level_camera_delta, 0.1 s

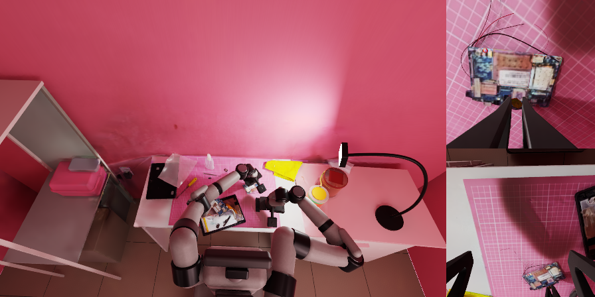R 221 1136 415, -2 100 3, -100 -2 5, 89. L 158 1233 611, 2 100 2, -85 3 -53, 10. Camera 1275, 0 82 57, 100 0 0

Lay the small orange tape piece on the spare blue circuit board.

R500500500 L519502488498508502497
